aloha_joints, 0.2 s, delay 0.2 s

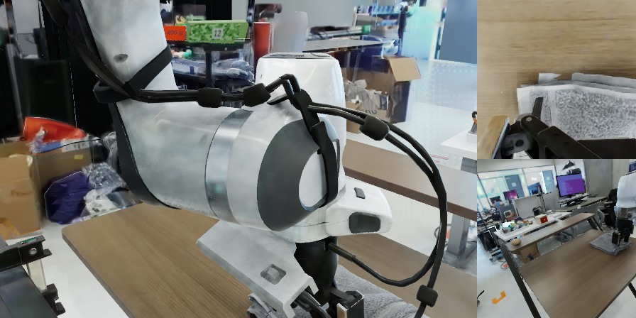R joints -34 50 17 -113 -44 163 19, 577 -124 10, 9 -1 -100, 0 100 -1, 85. Camera 252 -398 395, 59 73 -34, 78 -62 0
[-0.595, 0.866, 0.296, -1.975, -0.771, 2.847, 0.326, 0.96]

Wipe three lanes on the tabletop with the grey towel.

[-0.560, 1.027, 0.348, -1.706, -0.700, 2.718, 0.254, 0.95]
